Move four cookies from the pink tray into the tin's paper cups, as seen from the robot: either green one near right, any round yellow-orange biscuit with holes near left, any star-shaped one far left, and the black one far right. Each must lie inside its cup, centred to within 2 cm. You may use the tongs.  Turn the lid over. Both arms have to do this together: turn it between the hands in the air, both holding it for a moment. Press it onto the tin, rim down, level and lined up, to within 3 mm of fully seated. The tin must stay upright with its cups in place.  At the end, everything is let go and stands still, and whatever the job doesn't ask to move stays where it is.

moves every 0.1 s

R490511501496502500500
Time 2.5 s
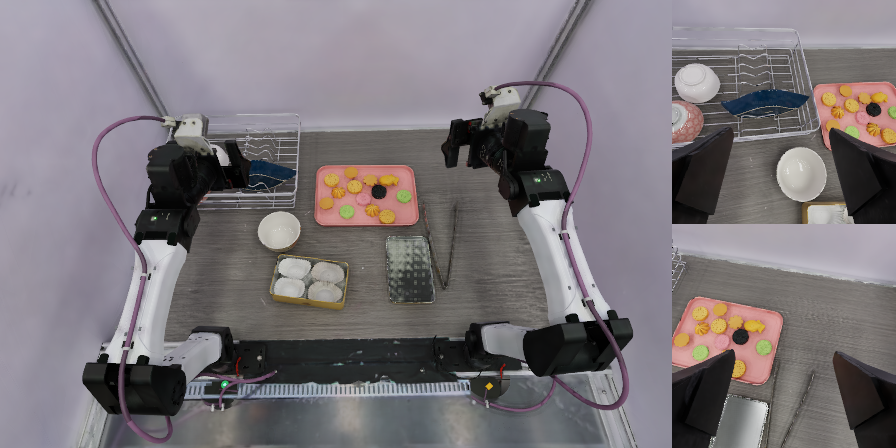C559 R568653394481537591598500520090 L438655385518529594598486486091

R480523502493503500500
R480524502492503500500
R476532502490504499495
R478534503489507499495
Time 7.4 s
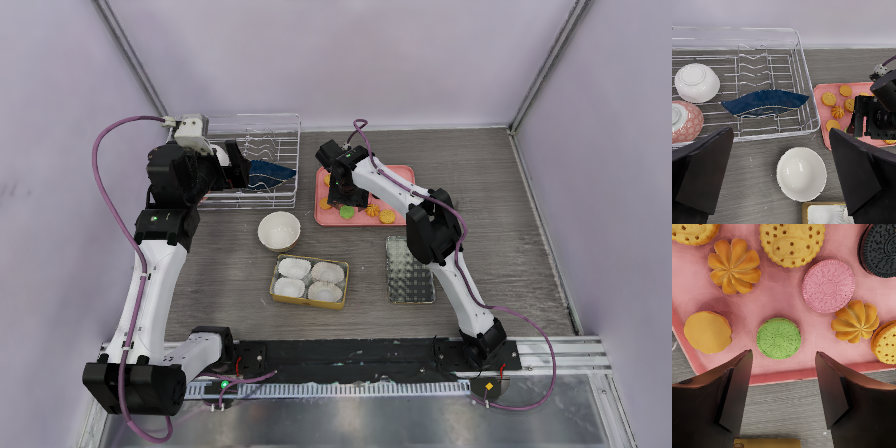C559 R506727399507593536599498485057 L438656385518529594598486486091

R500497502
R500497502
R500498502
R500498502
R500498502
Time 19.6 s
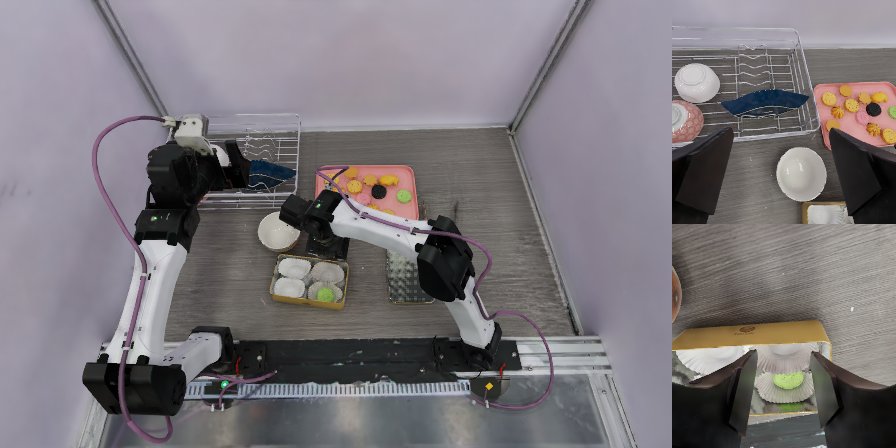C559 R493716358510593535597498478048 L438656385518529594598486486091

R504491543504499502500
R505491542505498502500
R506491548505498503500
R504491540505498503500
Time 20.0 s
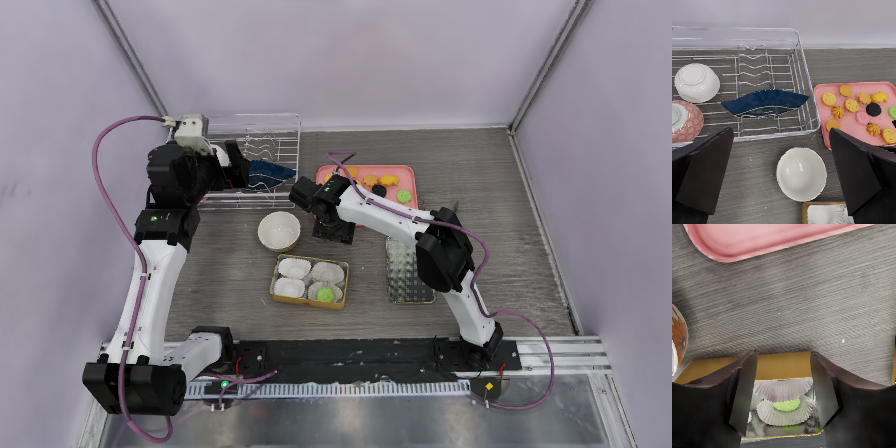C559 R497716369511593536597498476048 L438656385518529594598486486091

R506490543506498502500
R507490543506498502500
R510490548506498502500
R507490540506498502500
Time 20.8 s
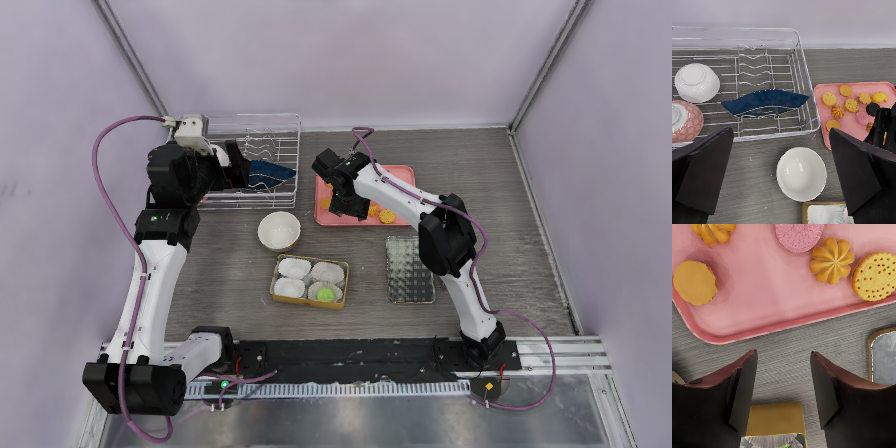C559 R508718388513592538596498473048 L438656385518529594598486486091

R514493542507499501500
R515495542507499501500
R518497546508499501500
R513495540508498501500
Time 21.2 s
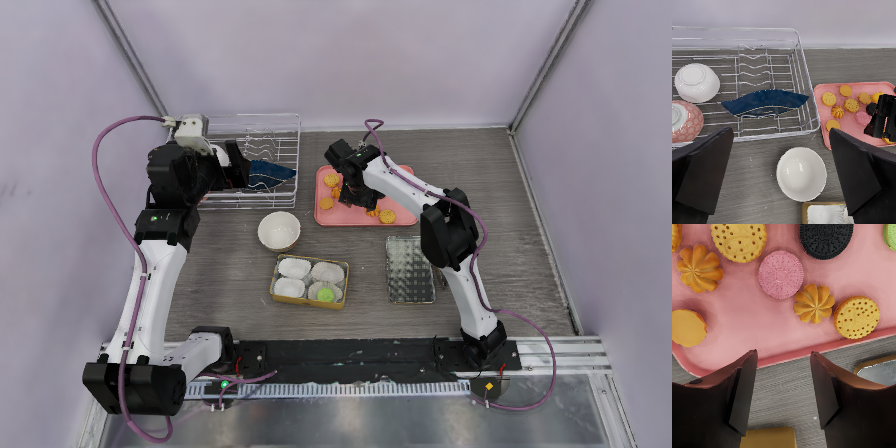C559 R515721397514591539596497472048 L438656385518529594598486486091

R516498541508499501500
R515499539508498501500
R516501539508498501500
R516502536507498500500
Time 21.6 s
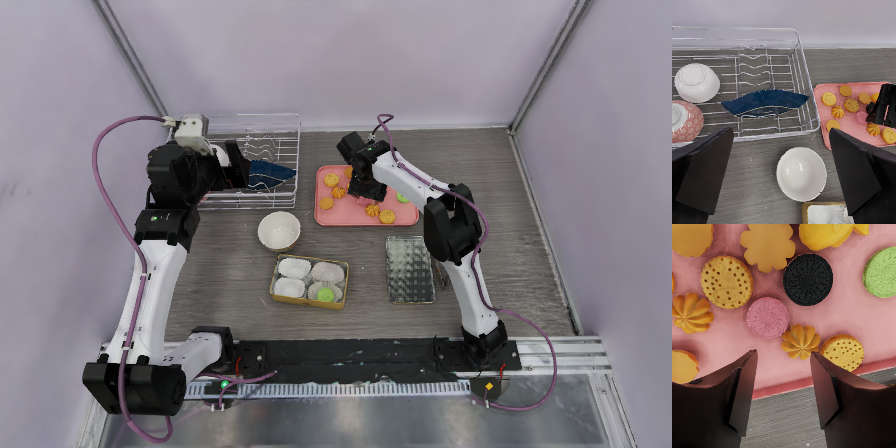C559 R521723406515589542596498471048 L438656385518529594598486486091

R511500528506498500500
R509500522505498500500
R506499519505498500500
R507499519505498500500
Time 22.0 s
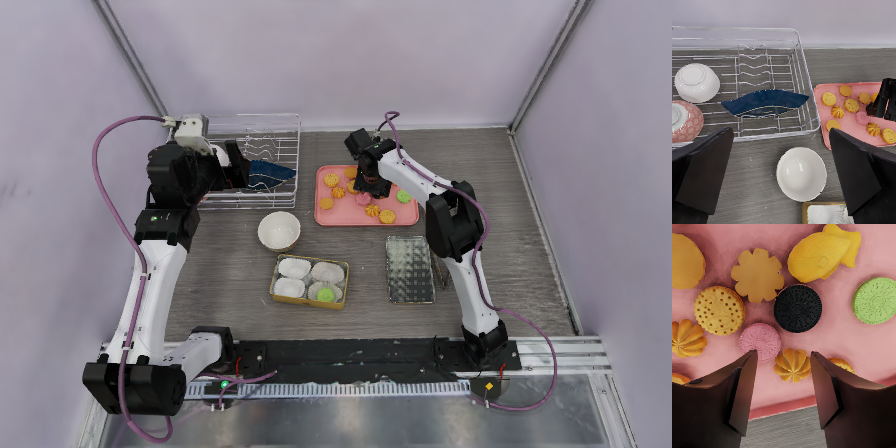C559 R524725410515588544596499471048 L438656385518529594598486486091

R509500518504499499500
R510502516503499499500
R509502515503499499500
R507500514503499499500
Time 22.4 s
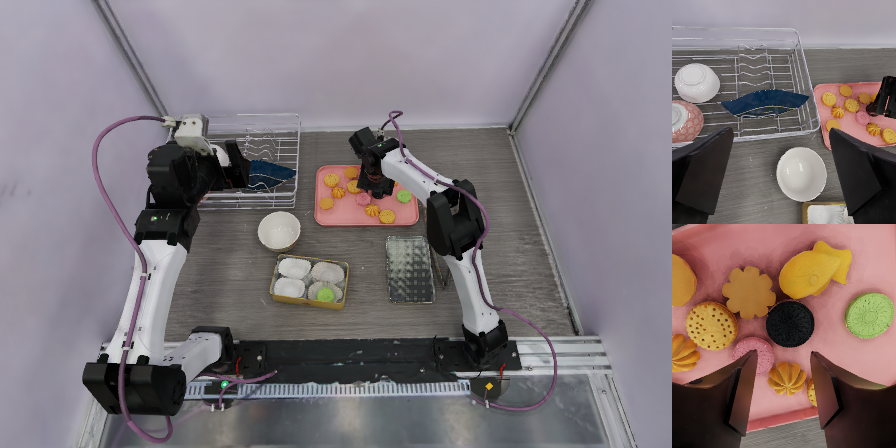C559 R527726413516588544595498470048 L438656385518529594598486486091

R507499514504499500500
R506499513504499500500
R504498512504499500505
R503496510503499500505
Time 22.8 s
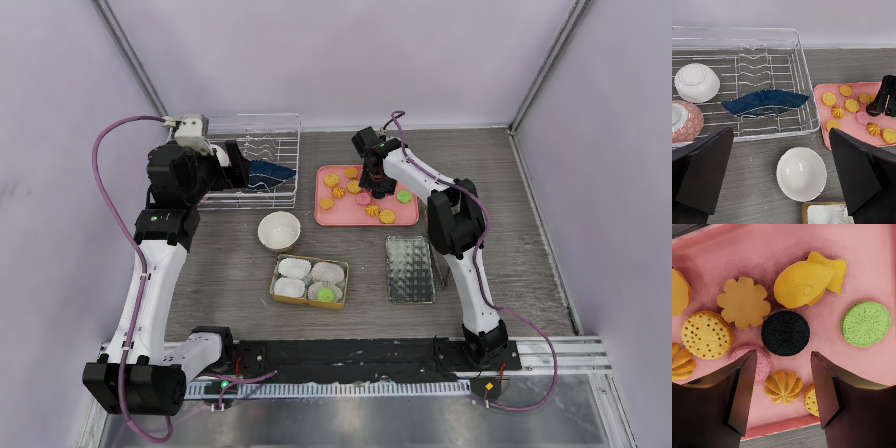C559 R528727414516588545595498470051 L438656385518529594598486486091

R501495509503498500500
R501495508503498499500
R501496508503498500500
R501496508
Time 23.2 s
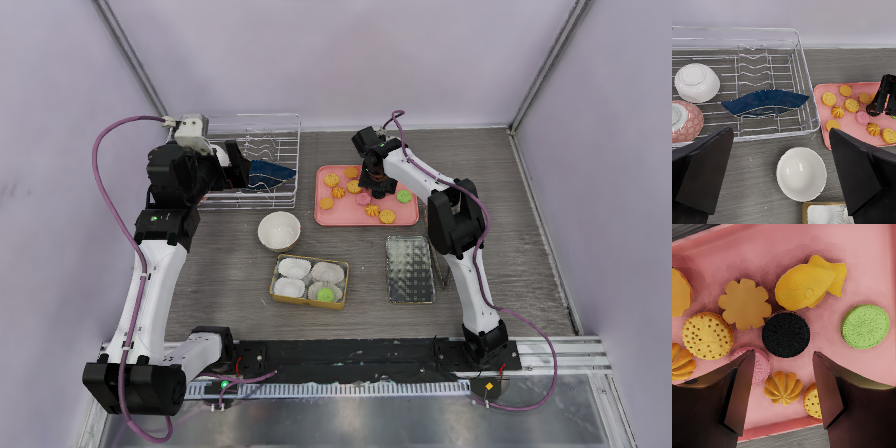C559 R528727415515587546596498471053 L438656385518529594598486486091

R501496507
R501497504
R500497502
R499498500
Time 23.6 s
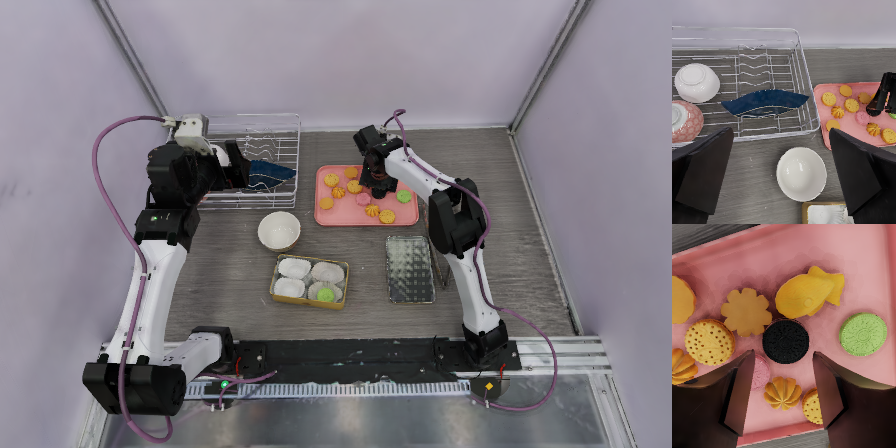C559 R529727416515587547596499471053 L438656385518529594598486486091

R499498500
R499498500
R499498499
R499498499
R499498499
R499498499
R499498499
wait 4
R501501501500501500509
R503504503500501500509
R503507503500501500506
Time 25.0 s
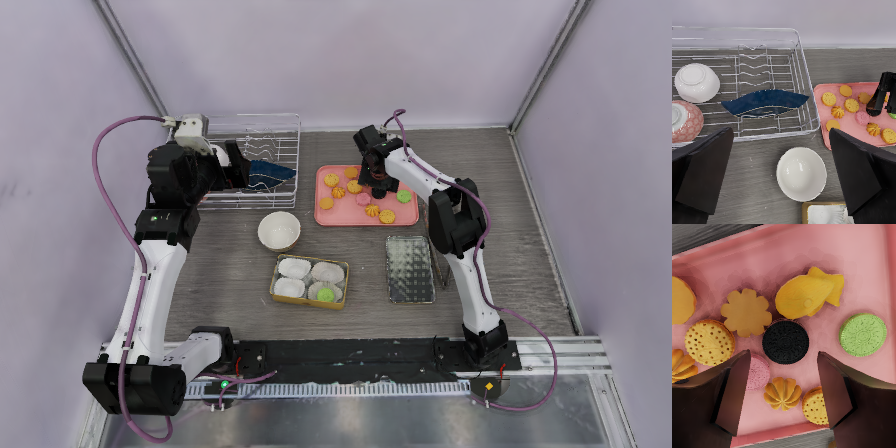C559 R529727416515587548596499471061 L438656385518529594598486486091

R501510502
R501514502
R502517501
R502521500
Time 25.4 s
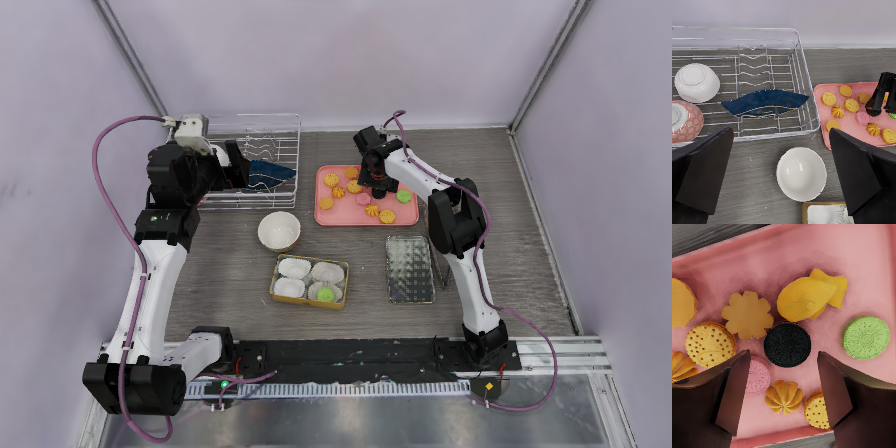C559 R529728417515586548596499471061 L438656385518529594598486486091

R502521500
R502518501
R502517501
R502516500
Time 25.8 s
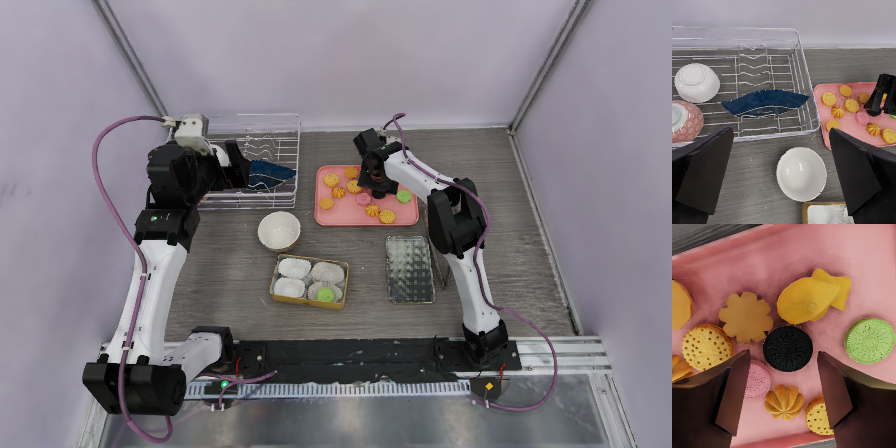C559 R528729417515586549596500471061 L438656385518529594598486486091

R503515500
R503516499
R503515499
R503515499
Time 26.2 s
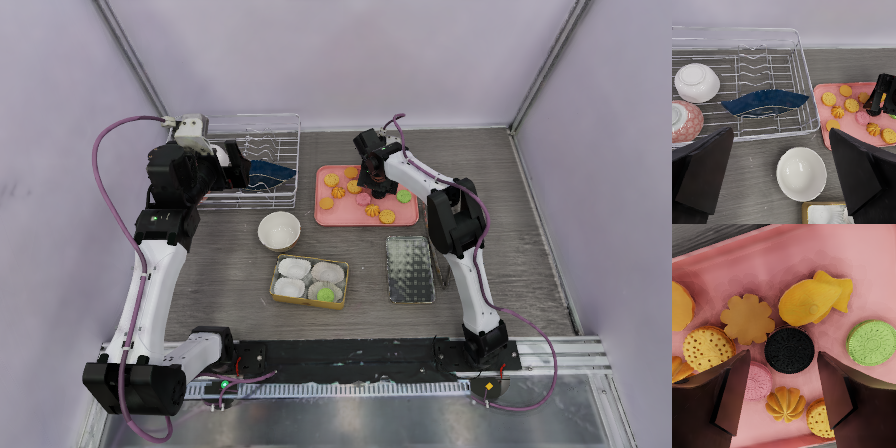C559 R528730417515586549596500471061 L438656385518529594598486486091

R503514498
R503510498
R502503500
R502501500500500500472
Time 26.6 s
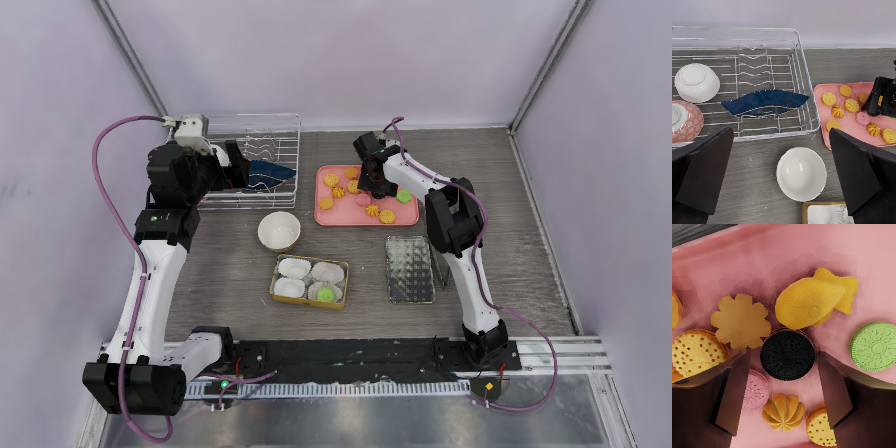C559 R529733417515586548596499471058 L438656385518529594598486486091

R502501500499500500472
R501501499499500499480
R501501498499500499489
R501501498499500499489
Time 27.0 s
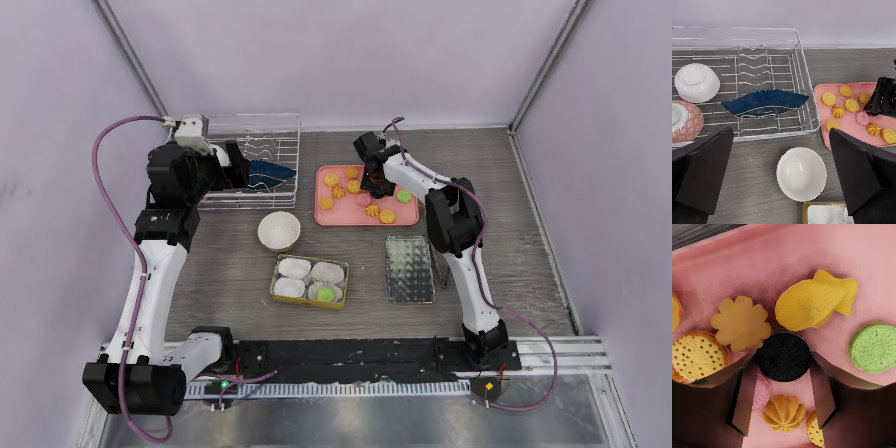C559 R529733417515586548596499471045 L438656385518529594598486486091

R501501498499500499489
R501483498
R501465498
R498444494
R493425493501499501490
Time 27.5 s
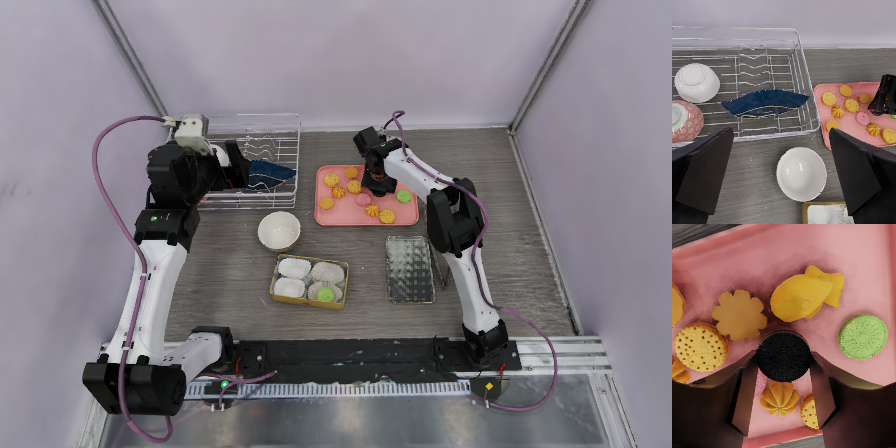C559 R529726417517587546596497471045 L438656385518529594598486486091

R486434480
R482449465501497501490
R478462453500497501490
R478465461502496502490
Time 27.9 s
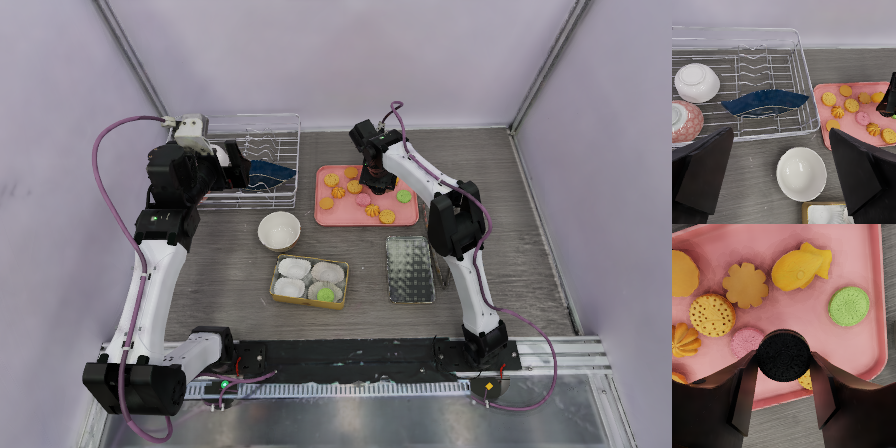C559 R527719409518589543596494472045 L438656385518529594598486486091

R475464463504497503490
R476467465505498504490
R476471459504498503490
R478473466505498504490
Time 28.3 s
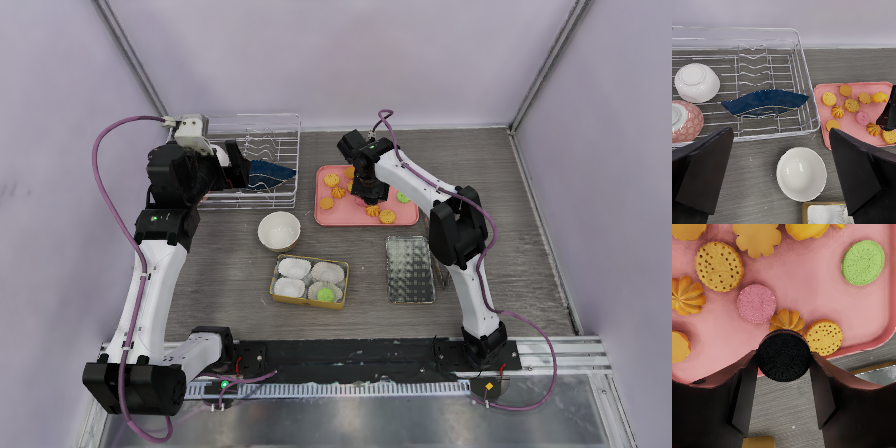C559 R521717399517589542597494475045 L438656385518529594598486486091

R476472465505497504490
R476472464505498505490
R475472461506498505490
R478472467506498505490
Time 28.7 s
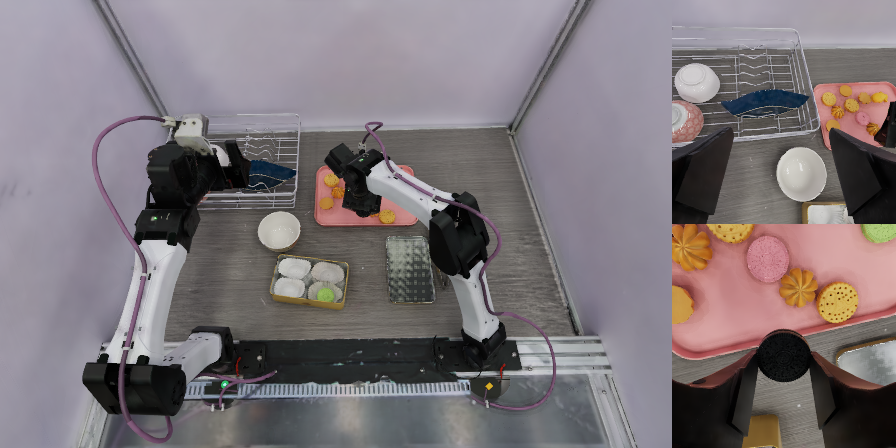C559 R515716389516589542597493478045 L438656385518529594598486486091

R477472465505498505490
R477473465505499505490
R477475459504499504490
R481476465504499503490
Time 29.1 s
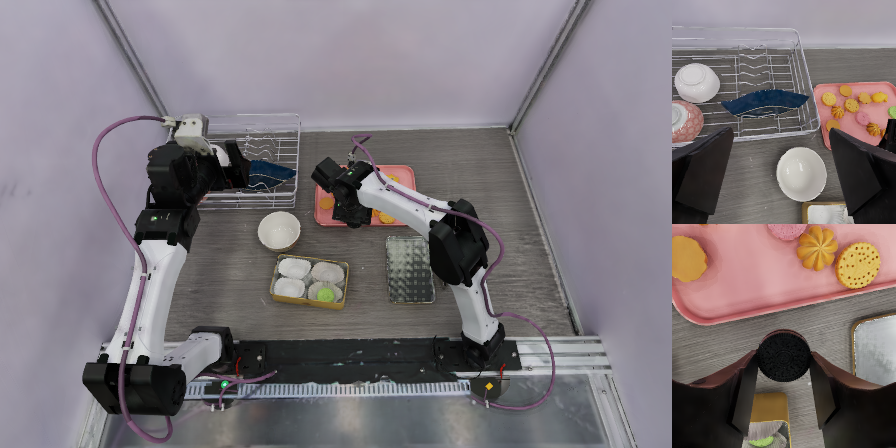C559 R508715380514589543598494480045 L438656385518529594598486486091

R481476463504498504490
R482476462504499504490
R481476458503499504490
R483476464503498504490
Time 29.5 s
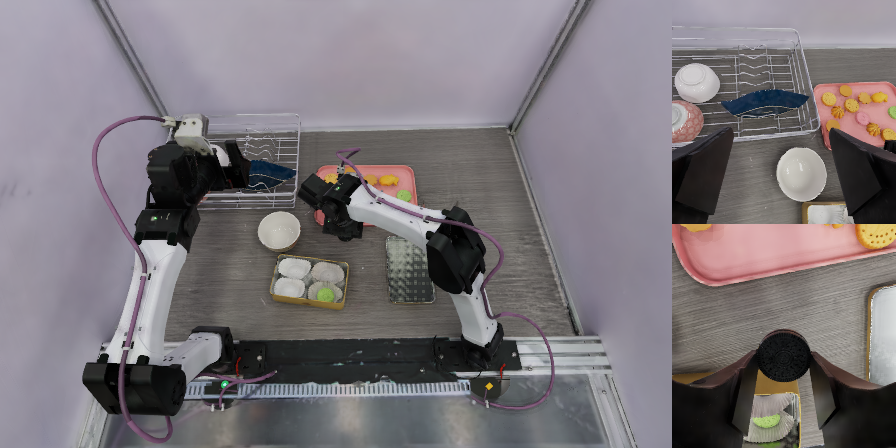C559 R502714370513589544598494482045 L438656385518529594598486486091

R482480463503499504490
R484483465503500504490
R485485465503500504490
R485486464503499504490
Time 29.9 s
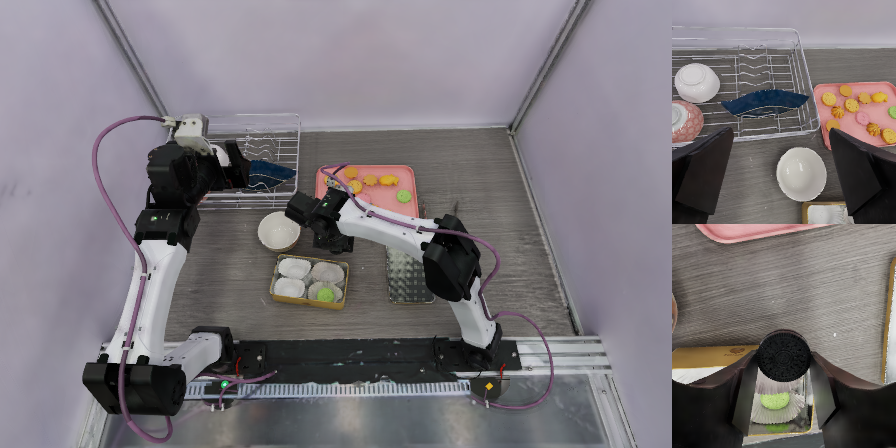C559 R496715361512589544599495484045 L438656385518529594598486486091

R490485474503500504490
R493486480503501503490
R495486484503501503490
R495488484503500503490
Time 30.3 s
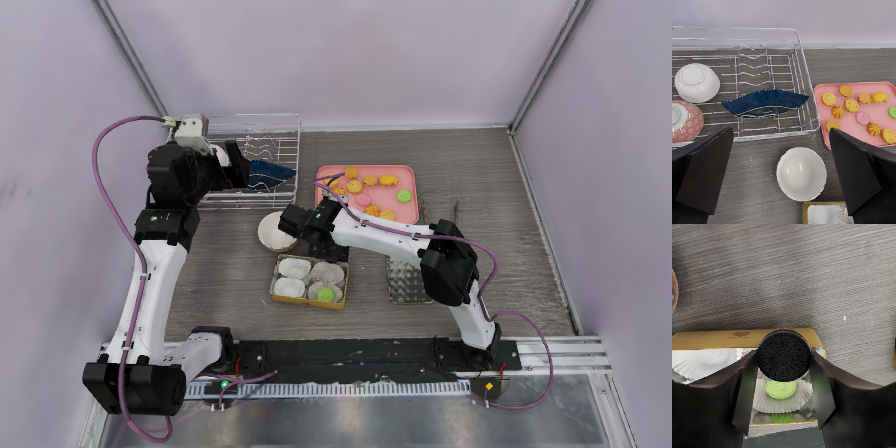C559 R493716356512589544598496483045 L438656385518529594598486486091

R494489483503499503490
R495490483503499502490
R494489486503499503490
R494489487503500503490
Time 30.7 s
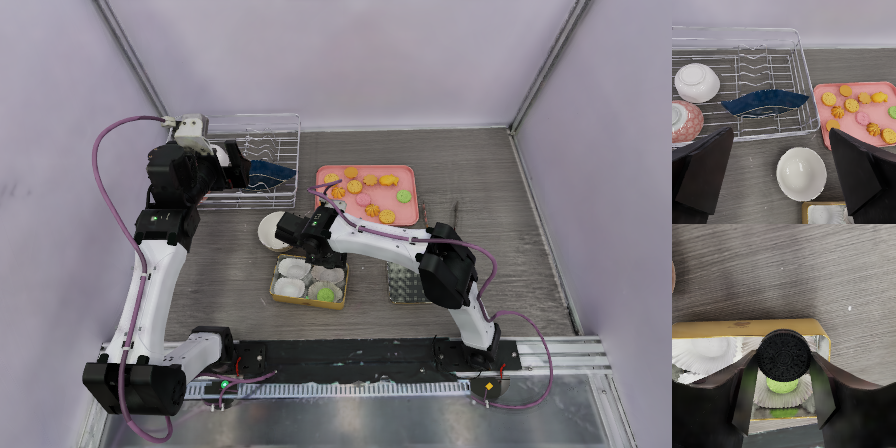C559 R492717352512589545598495483045 L438656385518529594598486486091

R494490487503500503490
R494490488503499503490
R496490490502499502490
R497489492502499502490
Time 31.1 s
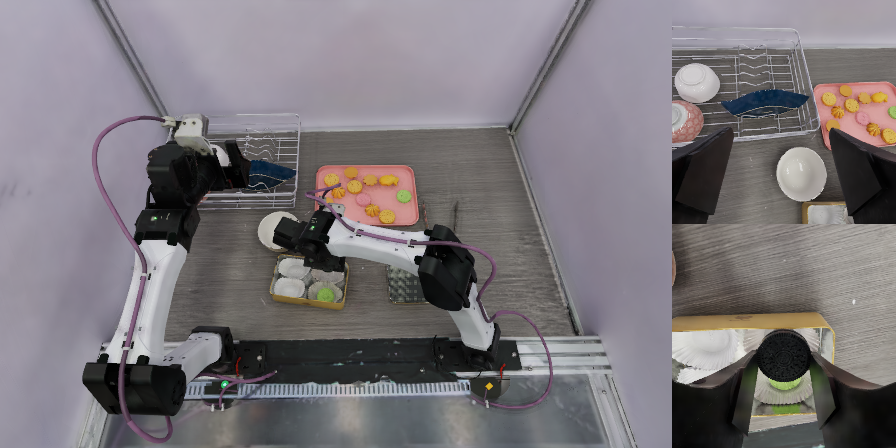C559 R491717351512589545598496483045 L438656385518529594598486486091

R497488494502499502490
R497488494502499502490
R498488494502499502490
R498489495502499502490
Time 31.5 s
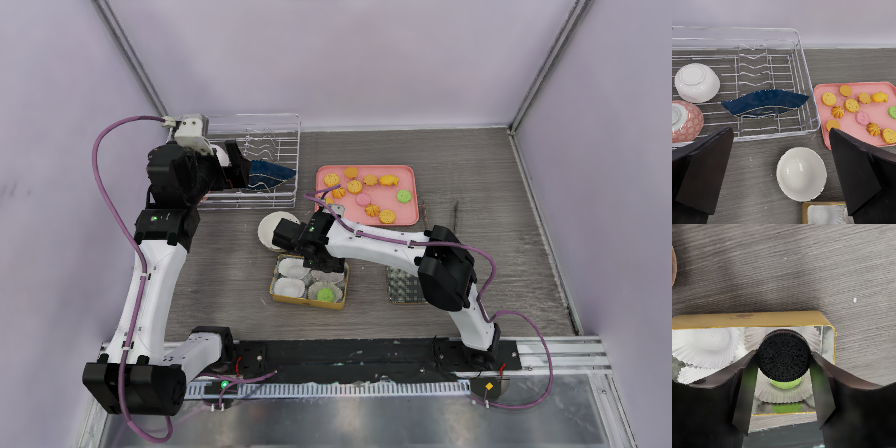C559 R491717350511588545598496483045 L438656385518529594598486486091

R499489496
R500489499
R501490501
R500493501
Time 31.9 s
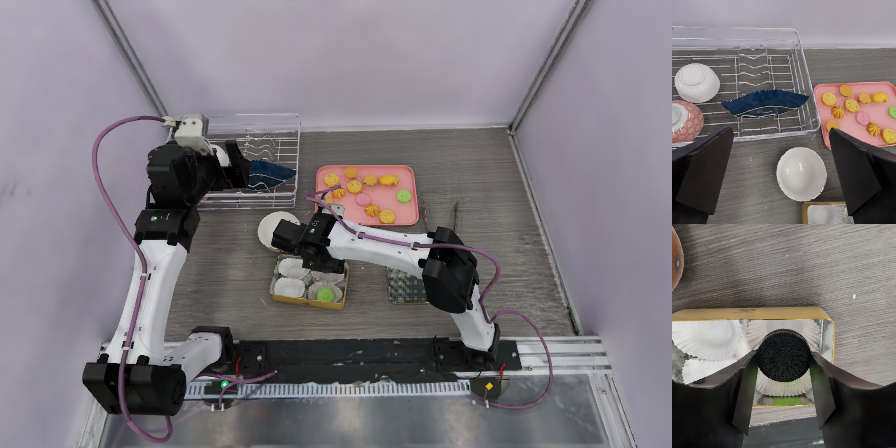C559 R490714349510588547599498483045 L438656385518529594598486486091

R500498501
hold
R499502501
R499502500
R499502500
R499502500
R499502501
R499502500
R499502500
R499502500
R499502501
R499502500
R499502500
R499502500
R499502500
R499506500498499500490
R499510499496498500490
R498518499496498500490
R498526498497498500490
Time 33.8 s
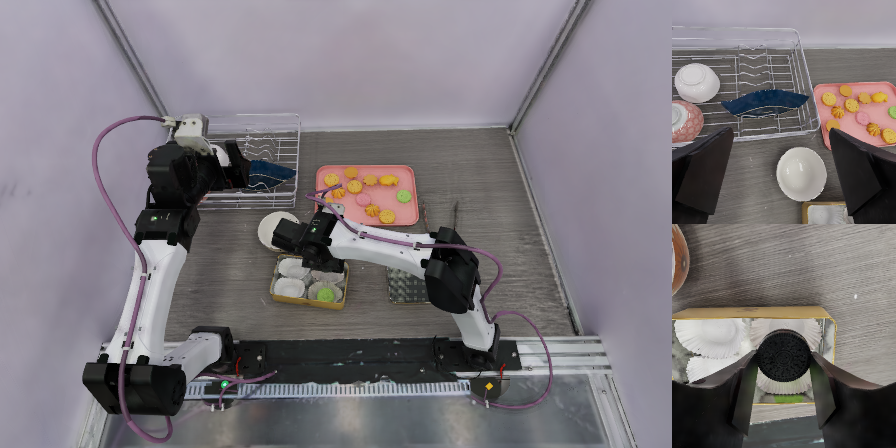C559 R490714349508588547599499484045 L438656385518529594598486486091

R499531497497498500490
R501533497497498499490
R500529498497499499490
R499525498497499500490
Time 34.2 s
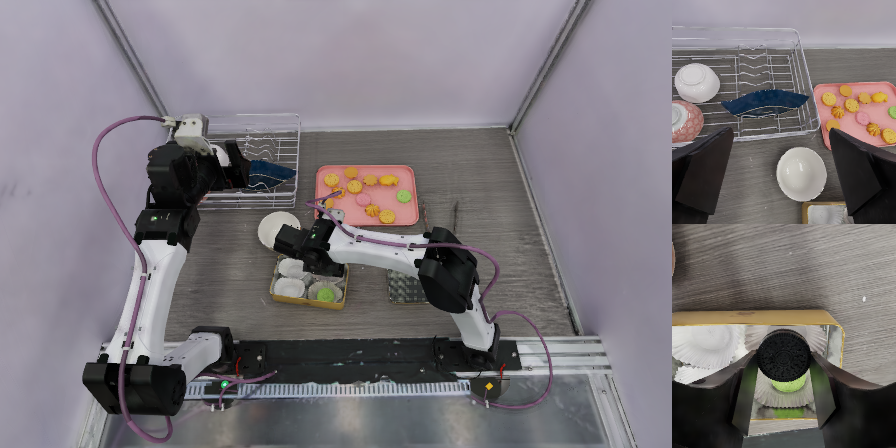C559 R490720349509588547599499484045 L438656385518529594598486486091

R500522498497499500490
R502521497497499499490
R502517497497499499490
R502514497497499499490
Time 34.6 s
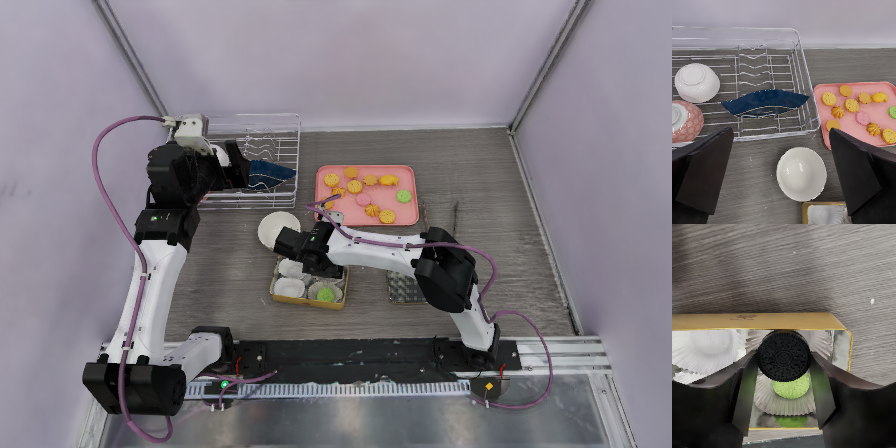C559 R489723349508588547599500484045 L438656385518529594598486486091

R503513497497499499490 L505496513496500500500
R503512496497499498490 L511493527492500499500
R504512496497499498490 L512492527492501499500
R503510497497499498490 L515494530491500499492
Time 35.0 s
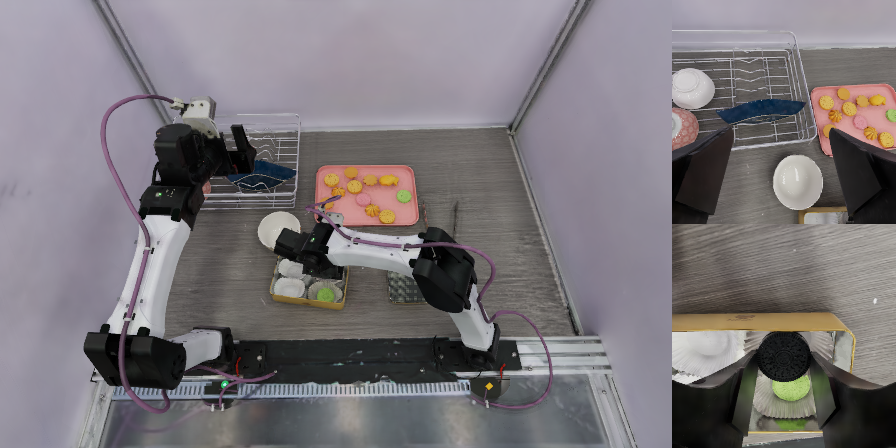C559 R490725349508588546599499484045 L441654393519534592598485485090

R503507498497499499490 L516498527490499499492
R501503499 L520496534488499499494
R501501500499499500514 L523503537487499499495
R501499502500500500505 L523511534486499500495
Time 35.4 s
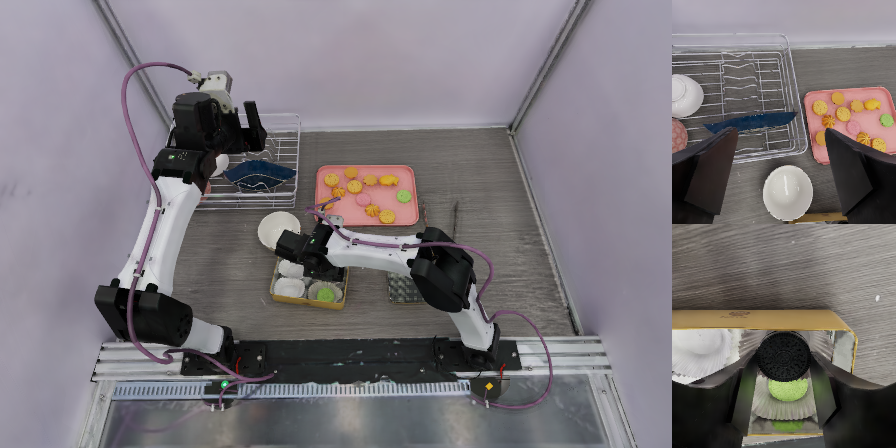C559 R490726348508589544599498485050 L448653405520542589598484486081

R501499502 L523515531485499501500
R501488502 L525518528486499501495
R500477501 L526519527486498502495
R500466500 L526524524486498502500
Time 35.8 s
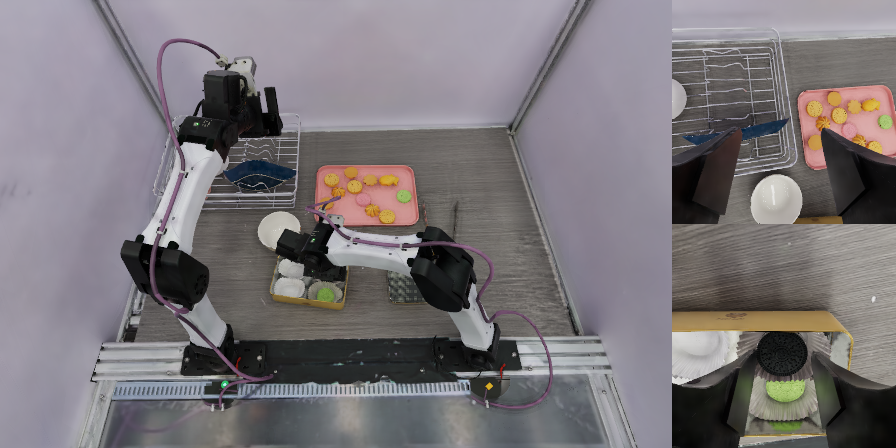C559 R490725348509590544599497485050 L457658416520552583598484487075

R503455503502497502500 L526527521486498503495
R507450506504494504500 L526530518487498503500
R514448506505492505500 L525533516487498503500
R518447509507489508500 L526535512488498504500
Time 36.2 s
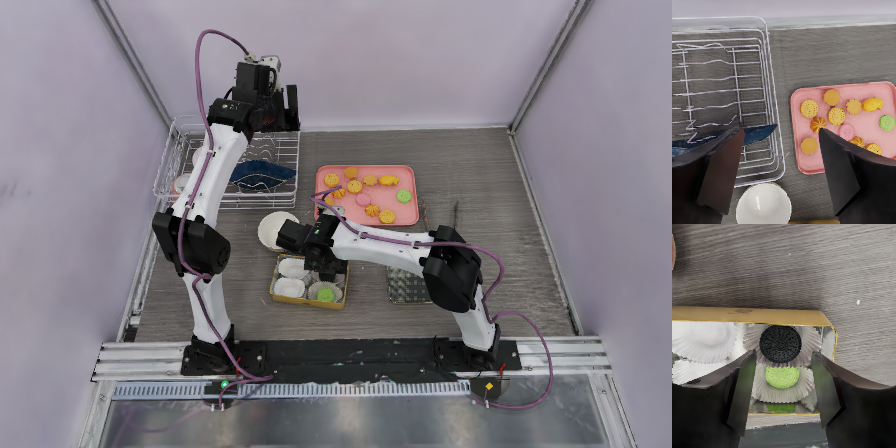C559 R492716350506589545599499490050 L466666424518562577598485488071

R523453510508487509500 L526536510488498504500
R524462511508485509500 L525538506488498505500
R519467513509484510500 L524539504489498505494
R514467513509483511500 L522541502490498505494
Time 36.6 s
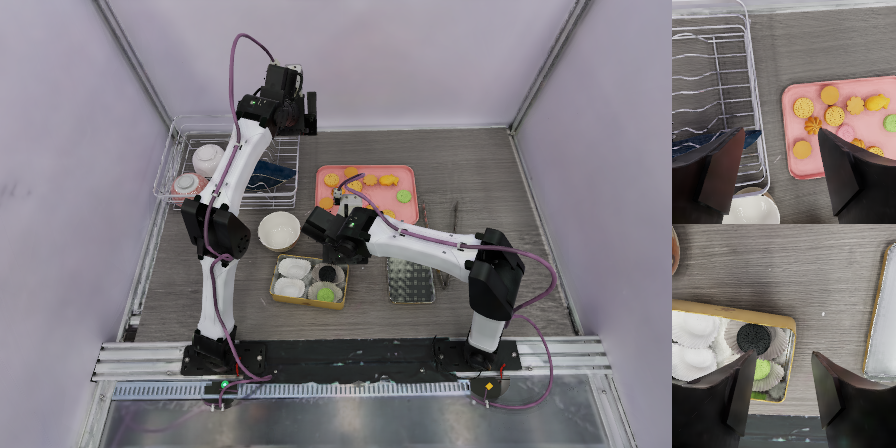C559 R502708352496587550600504501050 L475678428516569570599488489068

R511467513510482512500 L521543501490498505495
R510465513510482513500 L520542503491498505500
R511465514511482513500 L520541504493498505500
R510464514511482513500 L519542503493499505500
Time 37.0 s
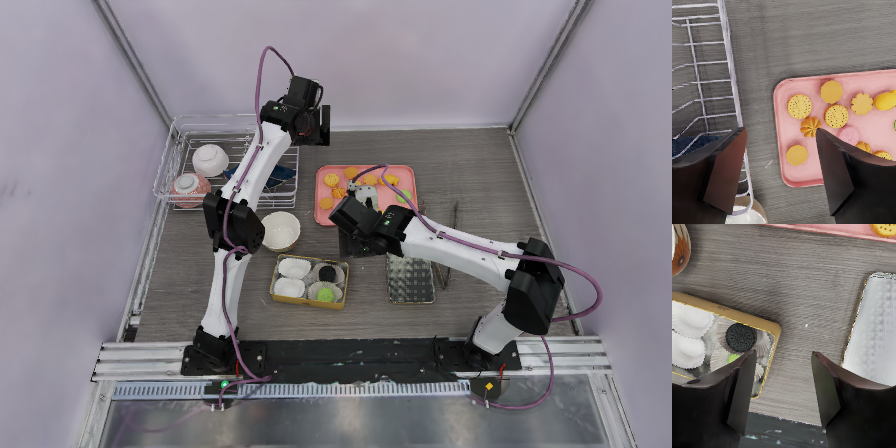C559 R509702355483583554598510516050 L482691430513575565599492489066

R503471510509486511500 L512529500494498504500
R502471509509485511500 L511529501496498503500
R504472509509484511500 L510531500496498503500
R510471510509483511500 L512538500496498504500
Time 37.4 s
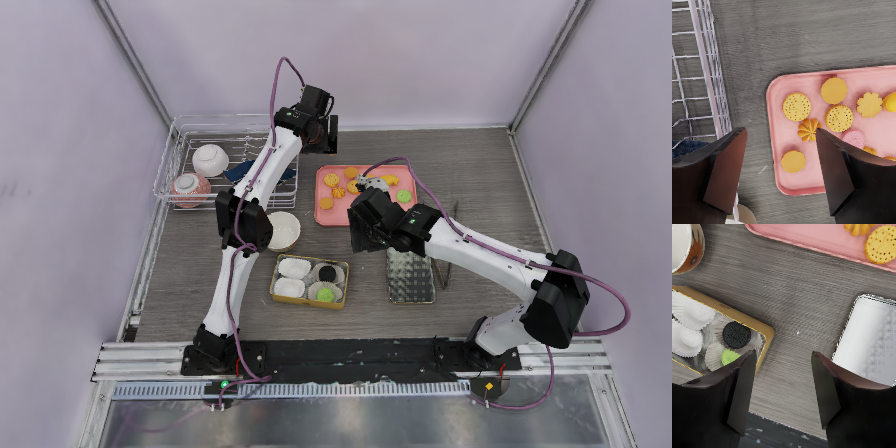C559 R514698357472579555595515528050 L485700430511578561599494490066

R513465512510483512500 L515547500496499504500
R510462512512481513500 L516555499495499505500
R509464510512480513500 L515560497494499505500
R513463511513477514500 L514556497495499504500
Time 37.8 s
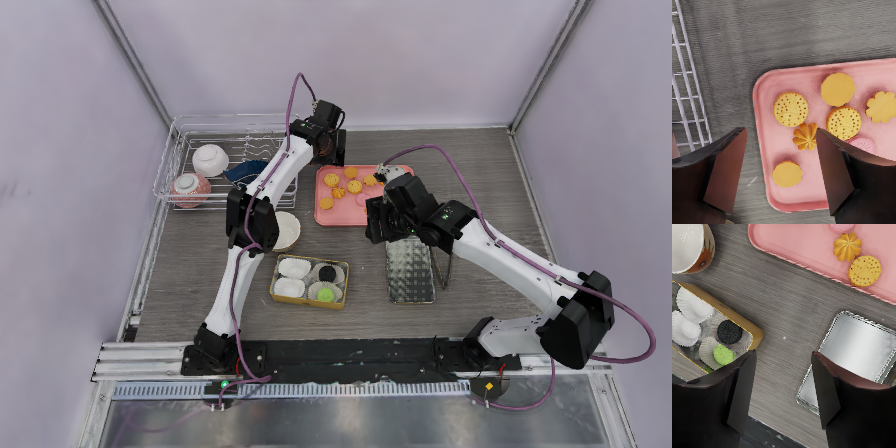C559 R522692361459573555589520541050 L490714429508582557599498489066

R517460512514475515500 L512552497497499504500
R519456513515473516500 L508537497498499503490
R519453512516471516500 L505522499500498502490
R516453509517468516500 L503510501501498501492
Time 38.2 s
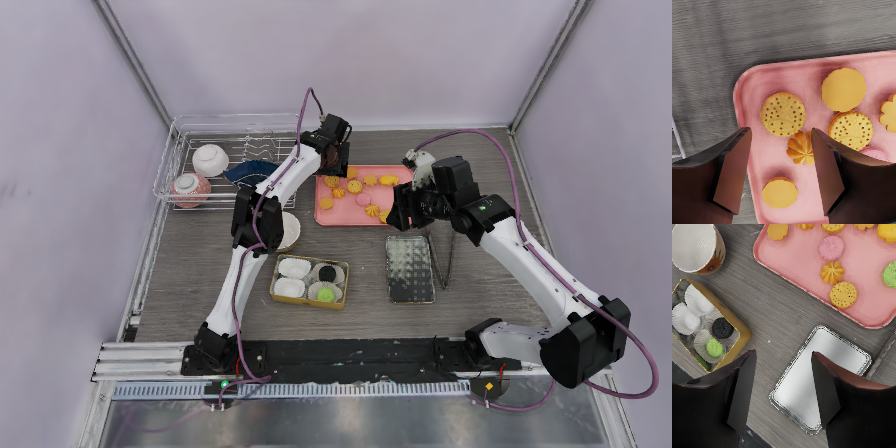C559 R533685367443563553580525555050 L493724428507583555599499488056

R513453506517467516500 L500506501
R504456502516472513500 L499506499
R500456500515474512500 L499507497
R499462499512476511500 L499506497
